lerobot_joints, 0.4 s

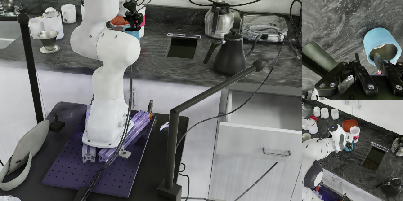R joints -13 0 18 -139 -27 153 57, 546 33 113, 29 -17 -94, 51 86 0, 38. Camera -1092 -395 807, 81 17 -56, 21 -98 0
{"j1.pos": -12.9, "j2.pos": -0.4, "j3.pos": 18.2, "j4.pos": -139.3, "j5.pos": -26.9, "j6.pos": 152.9, "j7.pos": 57.0, "grip.pos": 44}

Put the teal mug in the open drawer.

{"j1.pos": -12.5, "j2.pos": 1.0, "j3.pos": 18.6, "j4.pos": -137.7, "j5.pos": -27.8, "j6.pos": 152.6, "j7.pos": 58.0, "grip.pos": 44}
